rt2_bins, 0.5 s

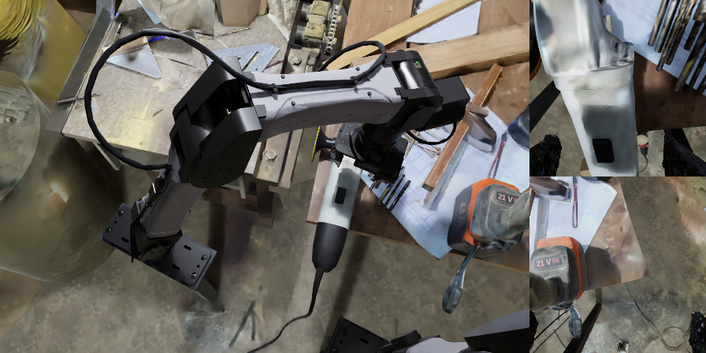R 273 -394 302, 44 2 -90, -1 -100 -2, 94. L 268 -41 108, -3 5 -100, 7 -100 -5, 65. Camera -70 -31 801, 33 17 -93, 46 -89 0

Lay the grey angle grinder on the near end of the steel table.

0 128 128 128 128 128 128 0 109 135 126 128 126 148 28
